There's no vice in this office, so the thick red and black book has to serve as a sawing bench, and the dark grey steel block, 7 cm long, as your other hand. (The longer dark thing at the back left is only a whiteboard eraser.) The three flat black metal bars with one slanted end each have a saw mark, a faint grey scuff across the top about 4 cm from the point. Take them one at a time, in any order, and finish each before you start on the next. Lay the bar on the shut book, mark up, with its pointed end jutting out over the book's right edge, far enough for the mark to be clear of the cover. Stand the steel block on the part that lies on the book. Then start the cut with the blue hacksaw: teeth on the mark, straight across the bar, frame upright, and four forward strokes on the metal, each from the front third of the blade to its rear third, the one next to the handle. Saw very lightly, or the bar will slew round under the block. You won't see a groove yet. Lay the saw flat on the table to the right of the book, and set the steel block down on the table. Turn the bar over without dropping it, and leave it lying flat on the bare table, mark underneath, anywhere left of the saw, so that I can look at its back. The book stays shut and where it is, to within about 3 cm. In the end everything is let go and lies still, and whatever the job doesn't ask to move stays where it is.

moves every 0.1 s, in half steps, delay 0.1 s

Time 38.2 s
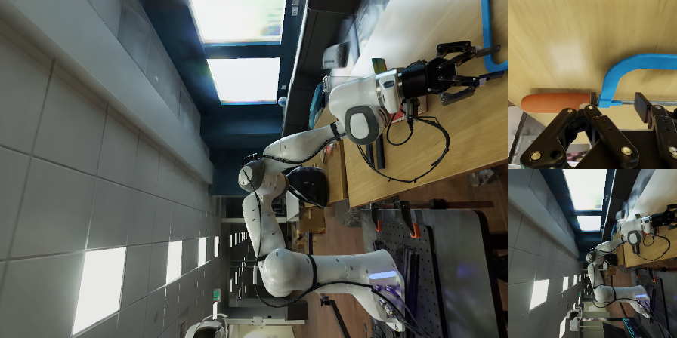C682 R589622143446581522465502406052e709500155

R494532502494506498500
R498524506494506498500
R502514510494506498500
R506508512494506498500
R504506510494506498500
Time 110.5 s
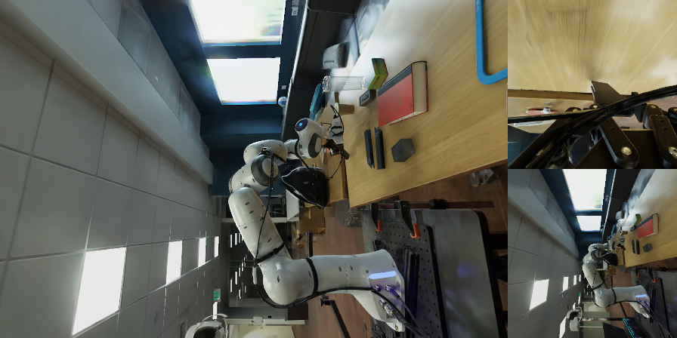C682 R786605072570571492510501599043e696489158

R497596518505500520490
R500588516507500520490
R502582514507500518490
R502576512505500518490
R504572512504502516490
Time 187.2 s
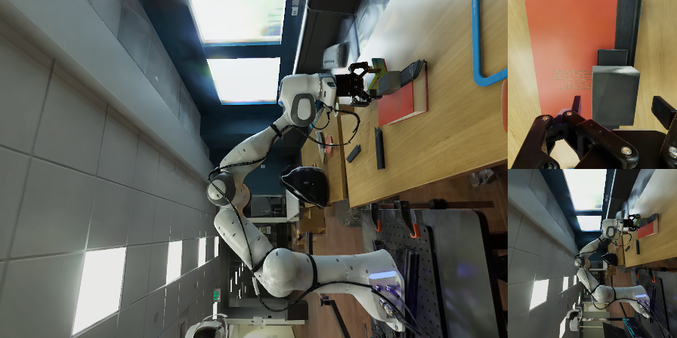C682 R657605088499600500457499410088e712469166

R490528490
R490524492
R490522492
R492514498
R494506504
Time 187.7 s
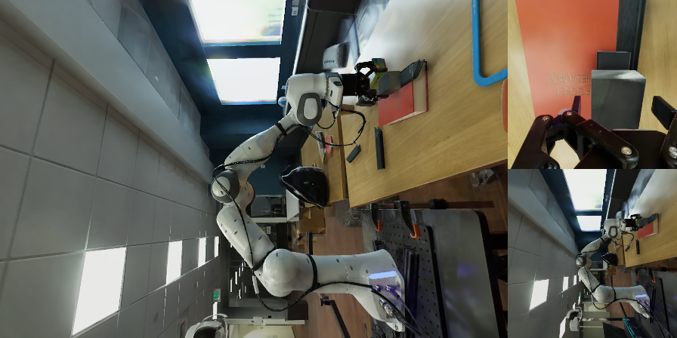C682 R657609087499600500457499410088e711472164

R496500508
R496498508
R496498508
R496498508
R496496508
R498496506
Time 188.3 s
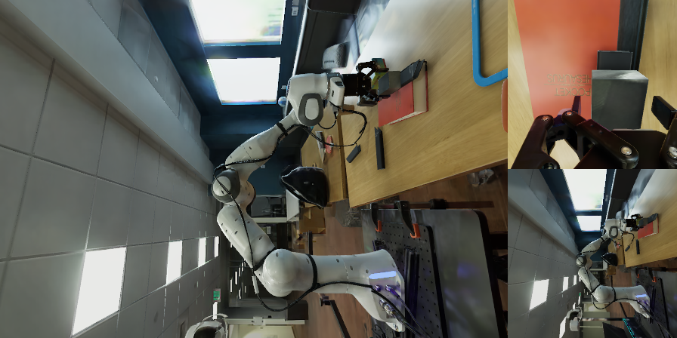C682 R657610088498600499457499410088e711472164

R500494506
R502494504
R504492502
R504494500
R502496500
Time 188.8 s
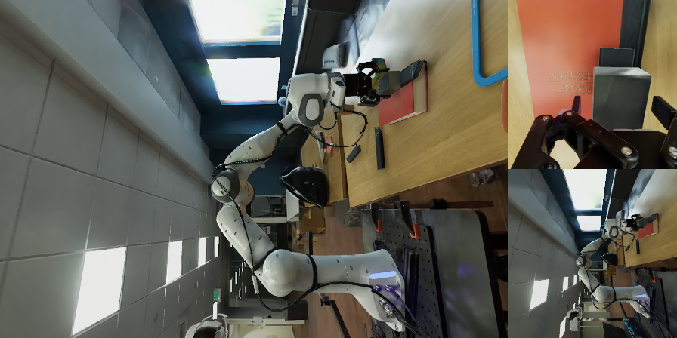C682 R656610088499600499458499409088e710471164

hold
hold
hold
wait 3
R500500500502500500460
R500500500502500500460
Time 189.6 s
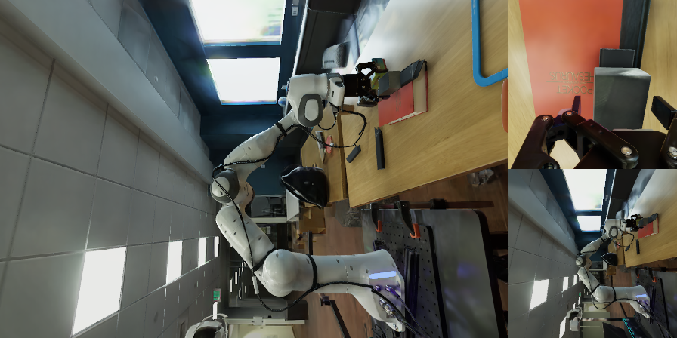C682 R657609088499600499458499409087e710471164

R500500500502500500460
R500500500502500500460
R500500500502500500460
R500502500502500500460
R500502500502500500460
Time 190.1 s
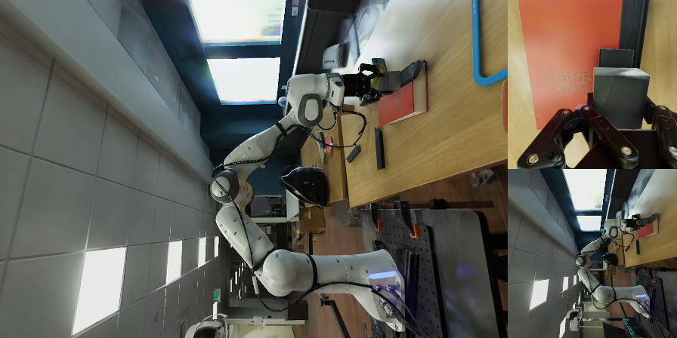C682 R656609088499600499458499409059e710471164

R500502500502500500460
hold
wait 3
R502460504502498500490
R506418508500496500490
R523402527500488500490
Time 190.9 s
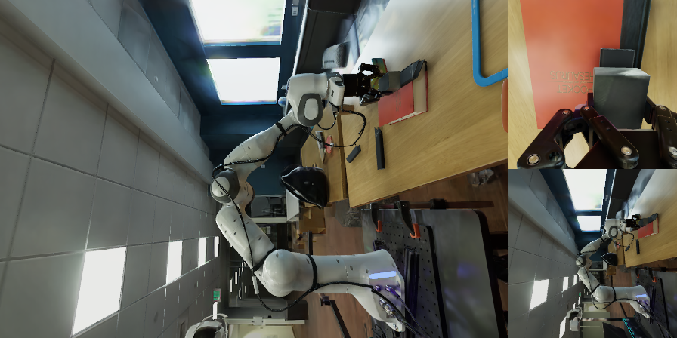C682 R657609089500600501459501409059e710469165

R539388539496480500490
R560398556494472500490
R574416570492468498490
R576434576492466498490
R572448578490464498490
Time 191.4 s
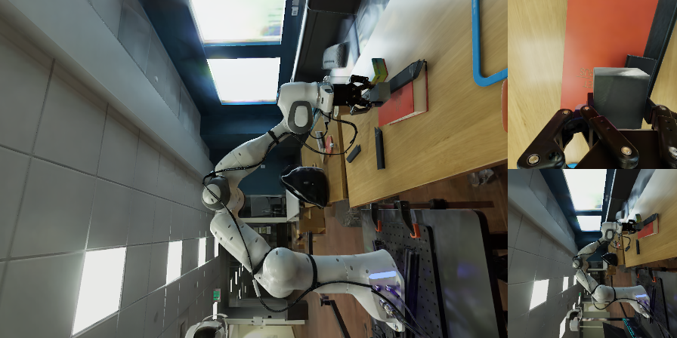C682 R665602099500600505474505404059e714461171

R568452576488462500490
R566454572488462498490
R566452568486462498490
R568450566486462498490
R568450564486462498490
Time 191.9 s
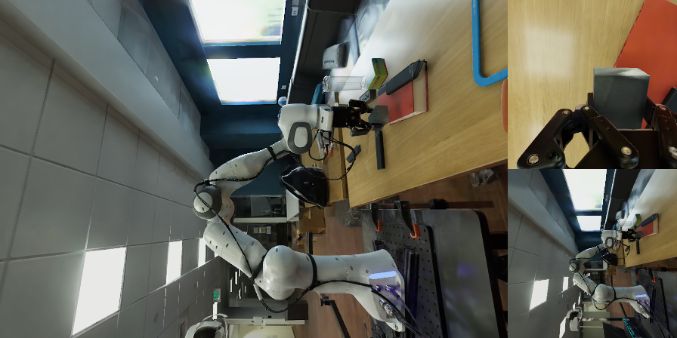C682 R676603112500600507494507400059e716453178

R570458564486460498490
R570468562486458498490
R558470550484464498490
R543494537484464498490
R531512523484464498490
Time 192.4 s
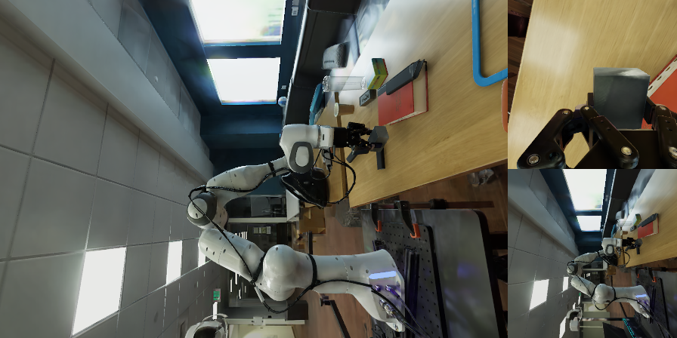C682 R688605126500600507517507402059e717448184

R518518509484468498490
R504524498486476498490
R492524486486482500490
R485520480486486500490
R485514474486488500490
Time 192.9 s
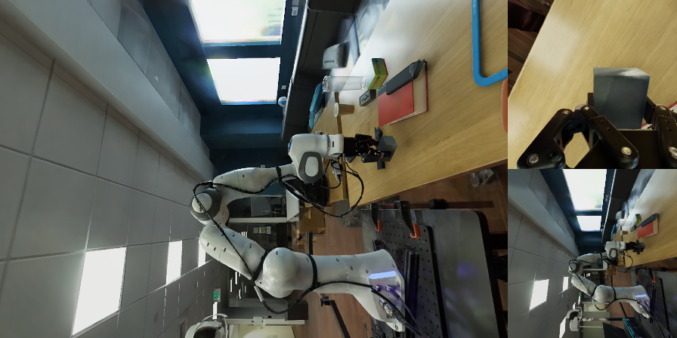C682 R693614132501600507536506407059e715451180

R487506470486490502490
R487498468486492502490
R489494468486494502490
R489492470486494502490
R487492472486496502490
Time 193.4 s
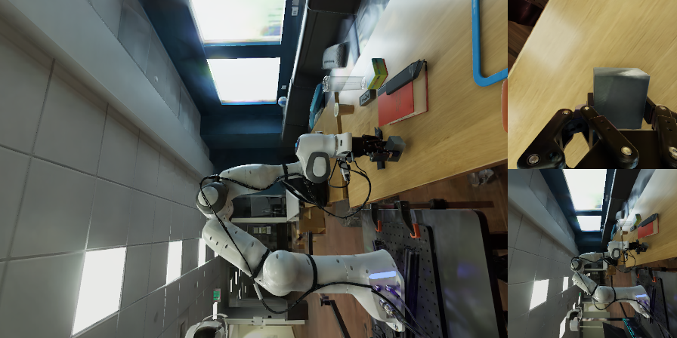C682 R693619131501600507541505409059e713455176

R487492474486496502490
R485486474486496502490
R485480474486498502490
R485474474486500502490
R487470474486500502490
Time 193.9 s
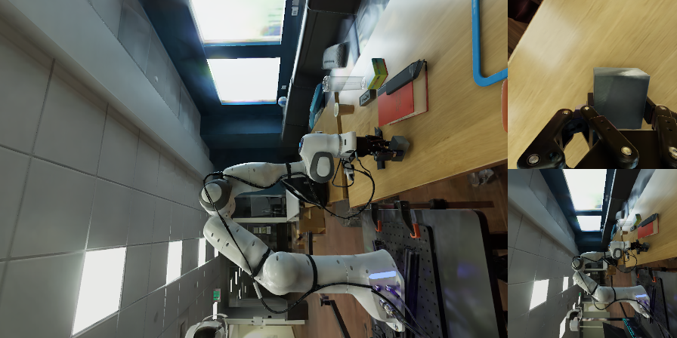C682 R693622131502600506543505410059e711457174

R487470474486500504490
R489470476486500504490
R491472482490500502490
R498474490494500500490
R500478498
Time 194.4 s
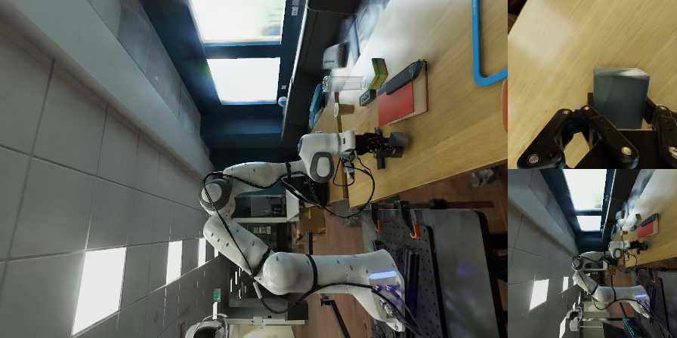C682 R691621128500600502543501410059e711457174

R500484504
R500492508
R500498510
R498502506
R498504502
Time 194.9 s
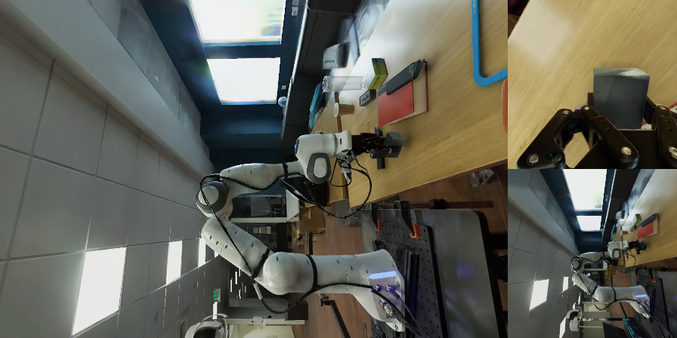C682 R691618128501600500543500410059e711455176

hold
R498502496
R500502496
R500502496
R500502496
R500502496
R500502496
R500502496
R500502496
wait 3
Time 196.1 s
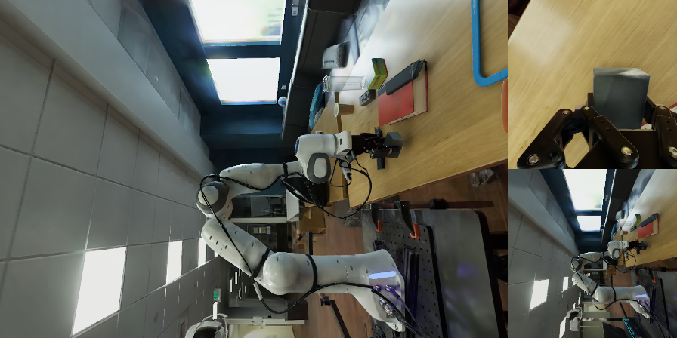C682 R691618128501600500543500410059e710455176

R500504500
R500504502
R500516500
R500526500
R500536498
R498542498
R496546496
R496546494
R496534494498500502529
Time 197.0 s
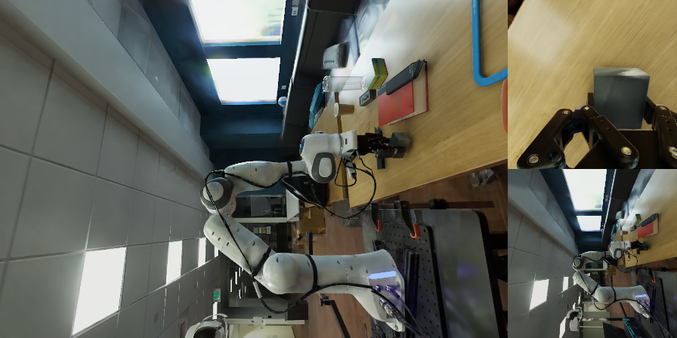C682 R691624128501600502543501410059e709459173

R498522494498500502529
R500512494498500500529
R502514504500500500522
R504518516502502500512
R505522522
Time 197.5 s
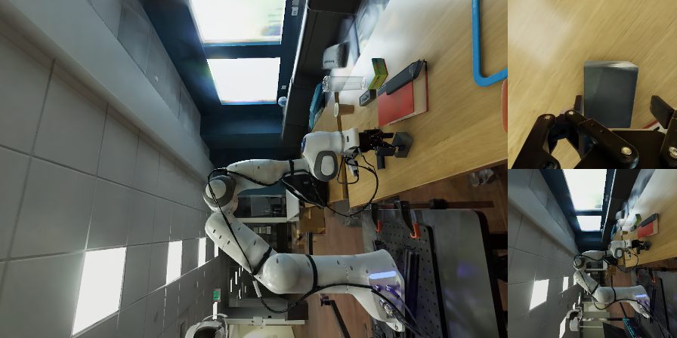C682 R691624125500600499543499410088e709461171

R503522522
R501520518
R500516512
R500510504
hold
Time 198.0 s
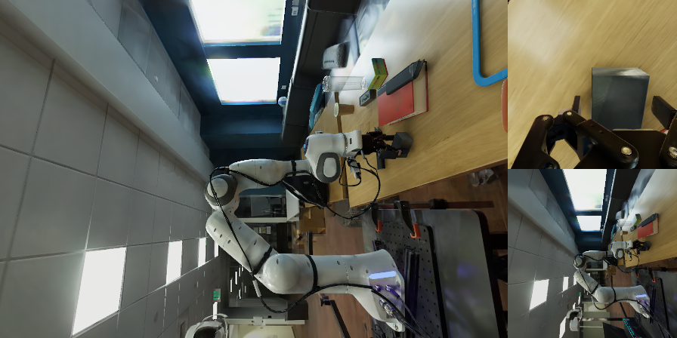C682 R691627128500600501543500409088e708462170

hold
R500496496
R500452494
R500406494500498498500
R498380492504490498500
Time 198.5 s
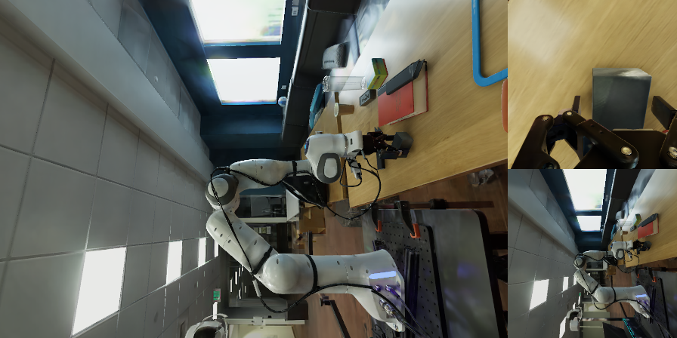C682 R690626127500600500542500409088e708461171

R504366498508484494500
R504384498514474492500
R502412500518468489500
R494442496524460487500
R486466488526454487500
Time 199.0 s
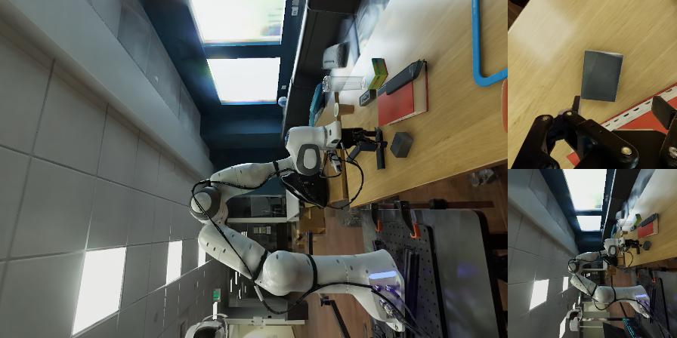C682 R690608123503600503554501416088e711450181

R481478479526450489500
R475484473526448489500
R471490471528448489500
R469494469528448489500
R469496467528448489500
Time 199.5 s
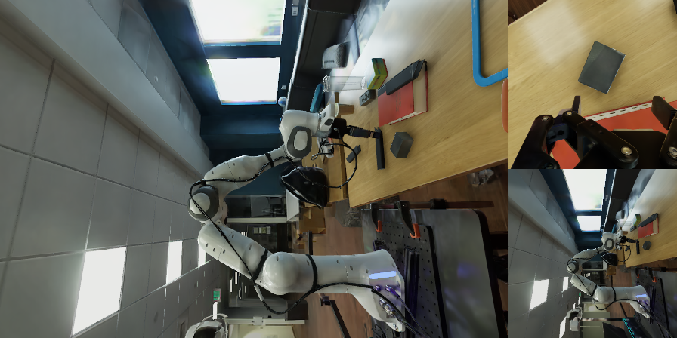C682 R687603118509598519579505439088e708451180

R471496467528448489500
R471496465528448491500
R471494465528446491500
R469494465528446491500
R467492465528448491500
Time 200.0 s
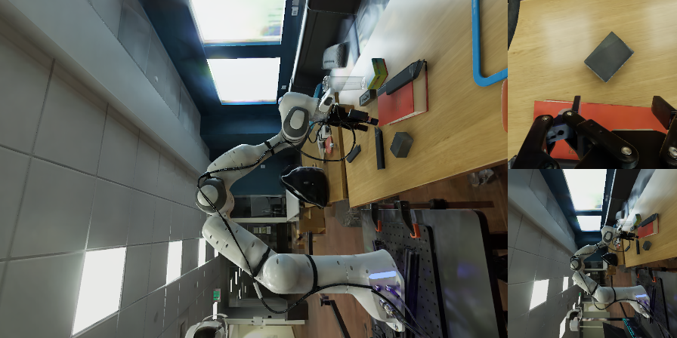C682 R685602112508594533594504465088e705457174

R465492463528448493500
R463492463528448497500
R463494461528448501500
R463496461528448505500
R463496461528448511500
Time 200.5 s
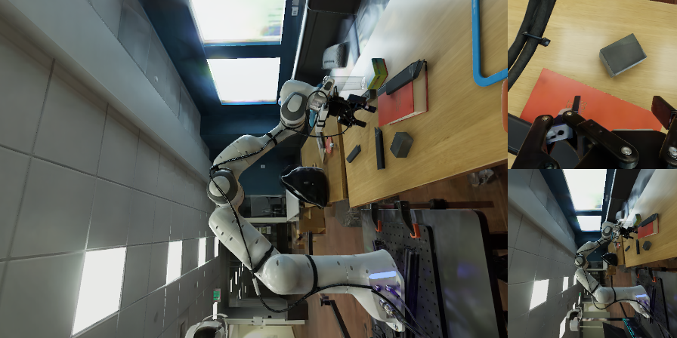C682 R681600106501589547600501498088e704467167

R463498461528448515500
R463496459529448519500
R465496457527448521500
R465494455527448523500
R463492455525448525500
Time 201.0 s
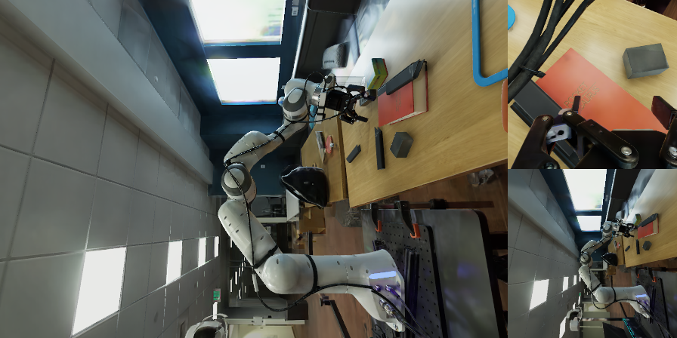C682 R677601100481581555595503530088e707478161

R461488455525448525500
R459486455525448527500
R459482455525448527500
R459480453525448527500
R461480453525448527500
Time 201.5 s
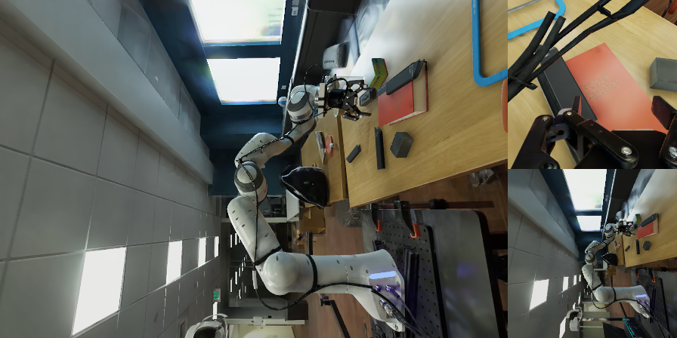C682 R673602093456572554580505559088e712488157

R461478451523448527500
R463476451523448527500
R463474451523448527500
R467492453519452525500
R471512455515456524500
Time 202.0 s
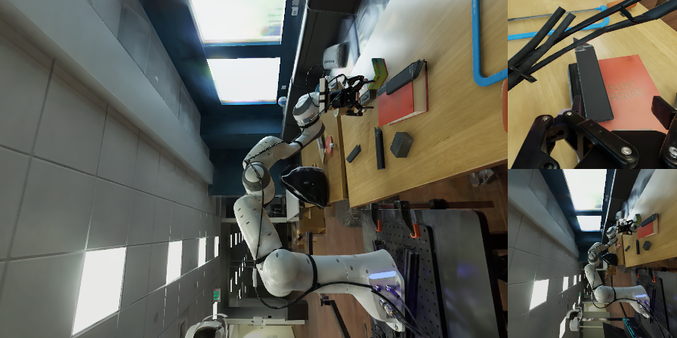C682 R668602086432559544555500583088e718496156

R477530463509470518500
R479534473504480516500
R481528475500488514500
R483518474498492512500
R485510474498492512500
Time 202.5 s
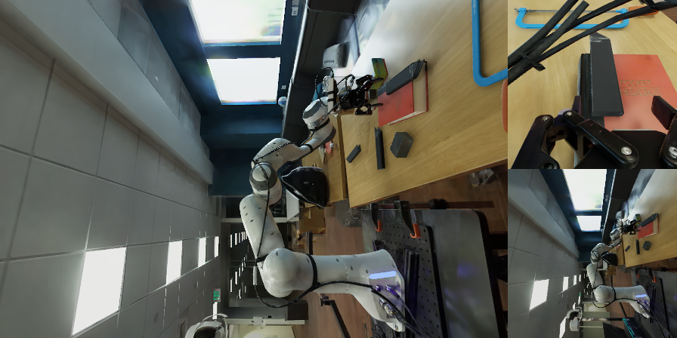C682 R667610085426555540546498589088e720502155

R487504474496494512500
R487502476496494512500
R489500480496494510500
R490500486496494510500
R492498488496496510500
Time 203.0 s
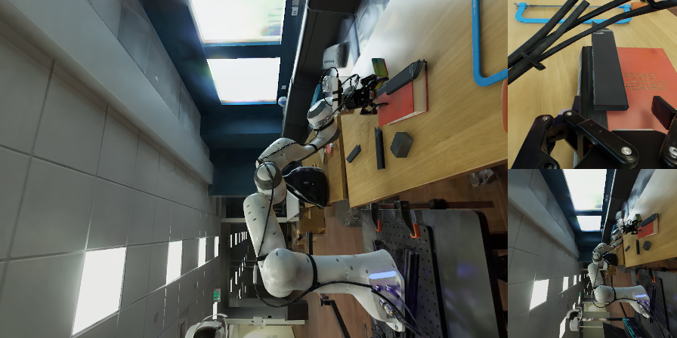C682 R667615085426554539545497589088e720506154

R492494488496496510500
R492490488496496510500
R492486486494496510500
R492486486494496510500
R492486486494496510500
R492486486496496512500
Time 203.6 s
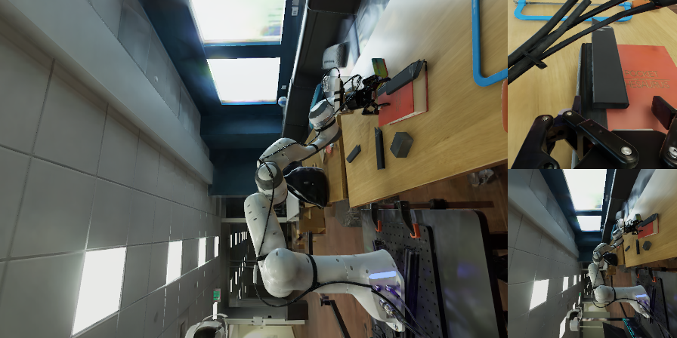C682 R667616085425554539545497589088e720507154

R492486488496496510500
R496488490496498508500
R498494494498498506500
R498496496
hold
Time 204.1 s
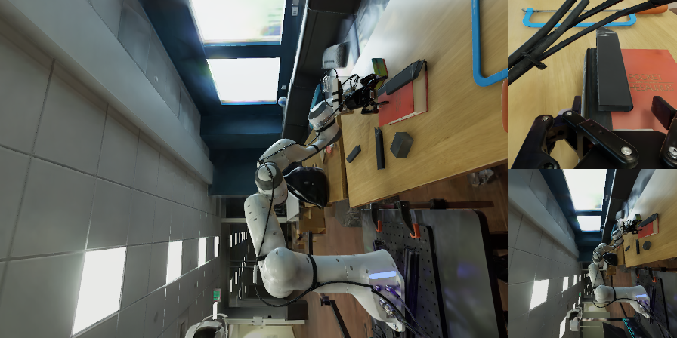C682 R666614083423552537543501590088e721507155

hold
hold
hold
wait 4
R500500504500502500460
R500500504500502500460
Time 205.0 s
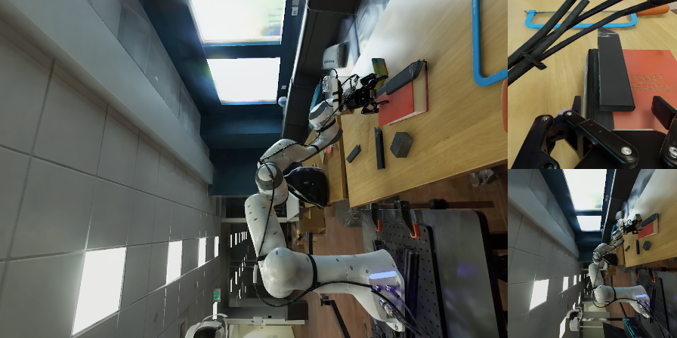C682 R666614083422551536543501590087e722508155

R500500504500502500460
R500500504500502500460
R500500502500502500460
R500500502500502500460
R500500502500502498460
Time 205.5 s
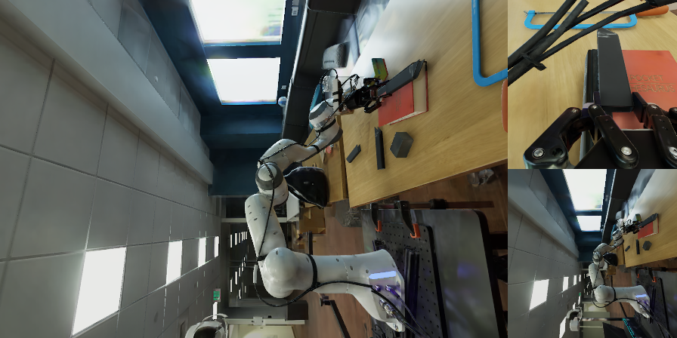C682 R666614083422551536543501590043e722508155

R500502502500502498460
R502500502500502498460
hold
R504502502
R504502502
R504502502
R508470502498498492490
R510438502498496484490
R524410503493496474490
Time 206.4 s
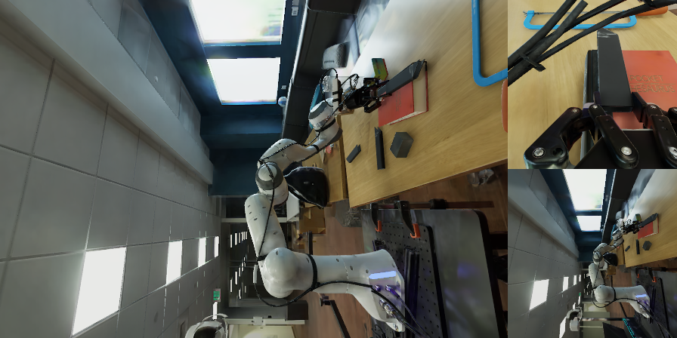C682 R666613083422551537543501590043e721505155

R536388507489494464490
R555380516485492456490
R565378528485488452490
R585382537484486448490
R599386545484484448490
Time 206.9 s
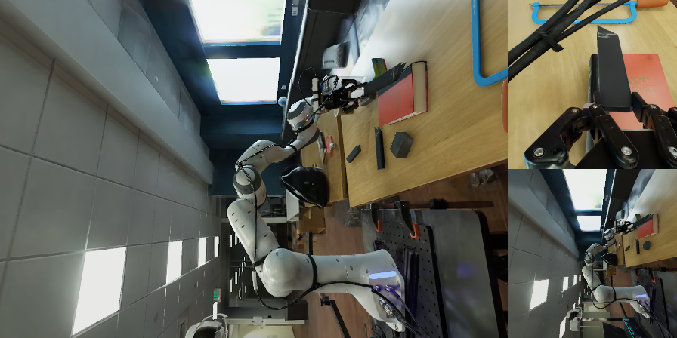C682 R673595079433568530542502591043e719484159

R616398551484482448490
R624410552484480448490
R618428550485480454490
R604442549487480458490
R589452545489482464490
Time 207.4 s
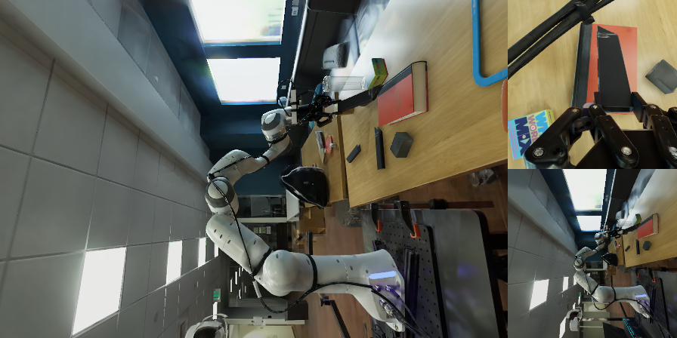C682 R694577081454587518536500593043e716459172

R587466541489482464490
R587472535489482462490
R581480534489484466490
R581480532489484466490
R585480531489484466490
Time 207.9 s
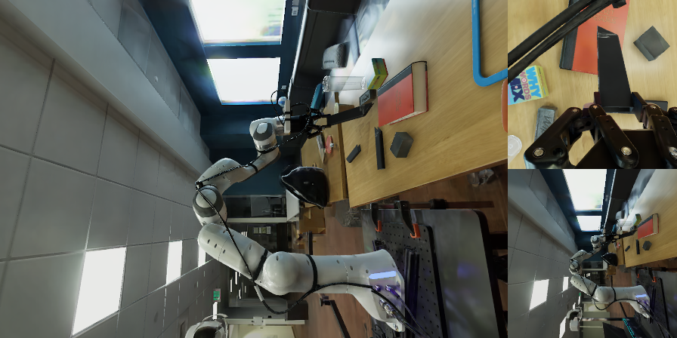C682 R712571084473596510529499596043e714450181

R579482530489484468490
R581486530489484468490
R583490530489484466490
R575494528489486468490
R575496528489486468490
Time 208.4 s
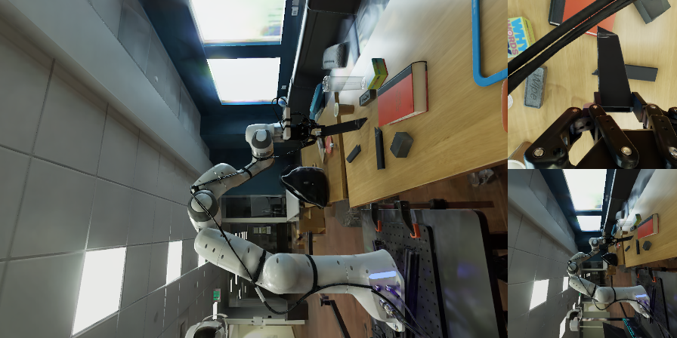C682 R731569086496600504522497598043e713446186

R579496528489484468490
R571496526489486470490
R575496526489486470490
R577496526489486468490
R567498524489486472490
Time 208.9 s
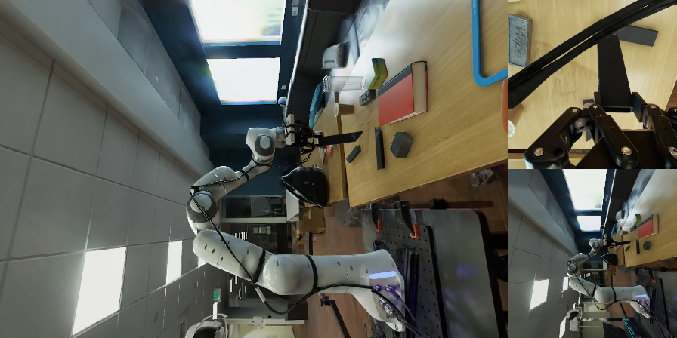C682 R746568088515599501516497599043e712445188

R569498524489486470490
R573500524489486470490
R567502522491488472490
R569510520491488472490
R573518518491488470490
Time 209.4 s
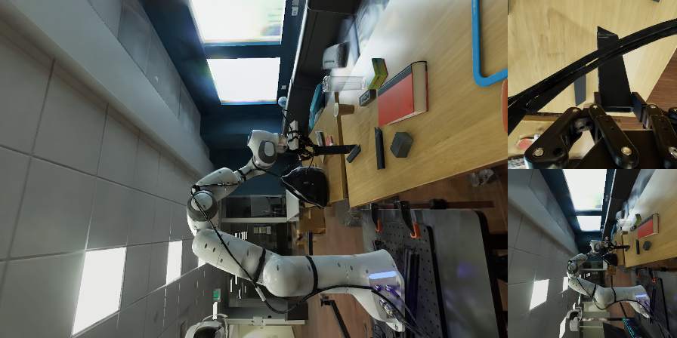C682 R763566090536593500508497600043e711445188

R566522514491490474490
R568528514493490472490
R574530514493490470490
R568528510493490472490
R572534508493490468490
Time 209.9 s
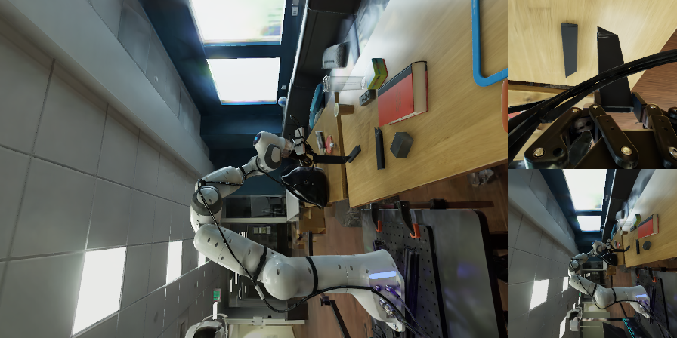C682 R780568094556583502501497600043e708448183

R576538504493490464490
R552534500493492472490
R546542499495494470490
R548550499495494466490
R556554502497494460490
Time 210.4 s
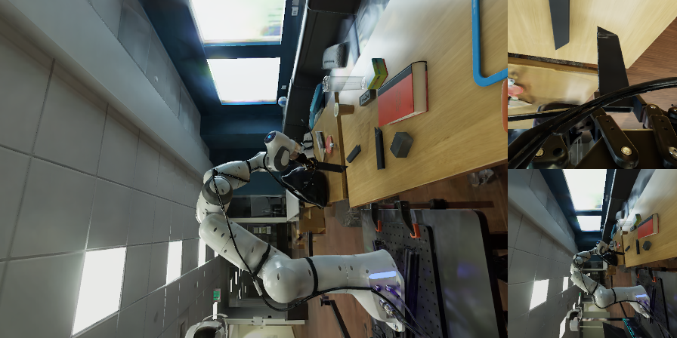C682 R793571095572569505496497600043e702457175

R562562504497494456490
R524574501497494468490
R484582498497496482490
R466570499496498492490
R450560502496498500490
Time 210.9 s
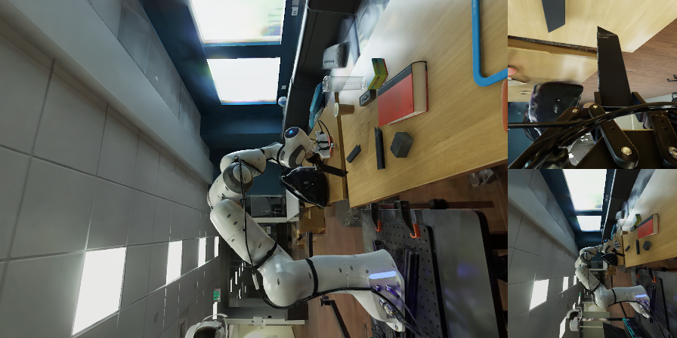C682 R797580094584554506494498600043e695469167

R438558508496496506490
R430564512496494512490
R422574516496492516490
R435568518496490516490
R439576520497490518490
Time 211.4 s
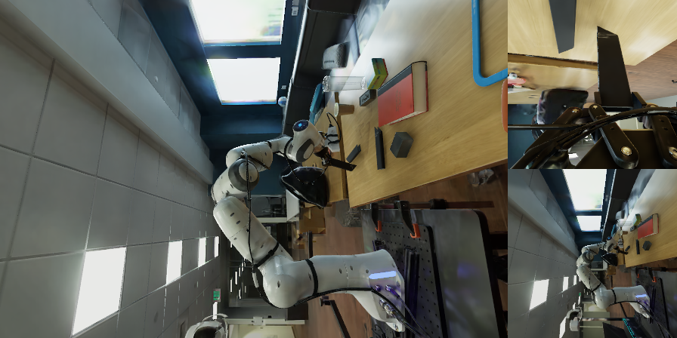C682 R786588091583555504496499600043e690473166

R437588518497492522490
R439592520497492524490
R441606520497492528490
R445614518495492530490
R452614515495494532490
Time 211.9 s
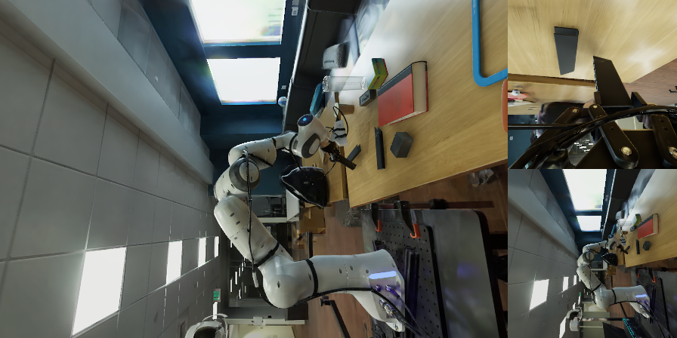C682 R773599091578562505495499600043e689476165

R460616513495494534490
R468612513495494534490
R472604513497494534490
R478586513497494528490
R482576513497496526490
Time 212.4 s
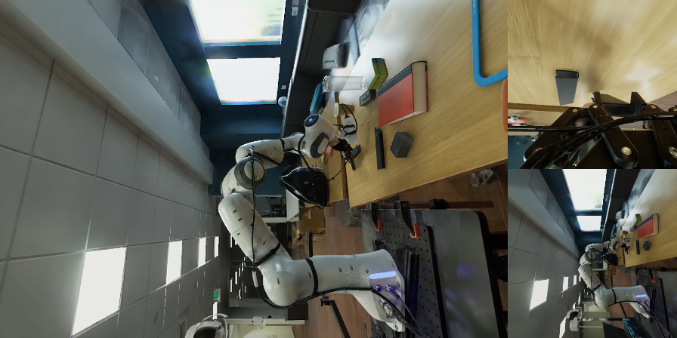C682 R768613091570571505494499600043e692480162

R482566513497496524490
R482562513499496524490
R484558512499496524490
R486554512499496522490
R486552514497496522490
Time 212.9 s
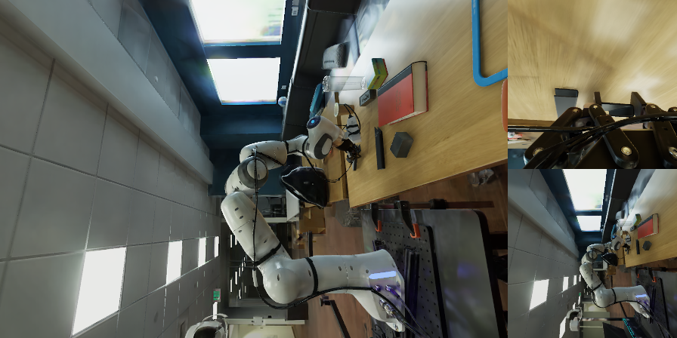C682 R767618091566575505494499600043e695483160

R486550514497496520490
R484550514497496520490
R484544512499496518490
R484538512498496516490
R486532512498496514490
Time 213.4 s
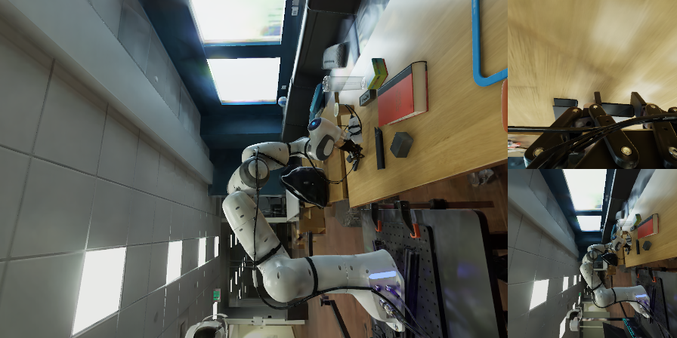C682 R767622091563578504494499600042e697484159

R486530512496496514490
R486528514496496514490
R486528514496496514490
R490524514498496512490
R492518514500496508490
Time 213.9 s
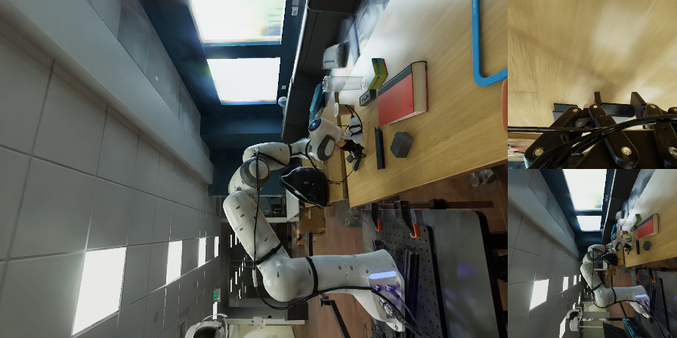C682 R766624091560580504494500600042e698485159

R494508512
R496502508
R496498506
R498494502
R498494500
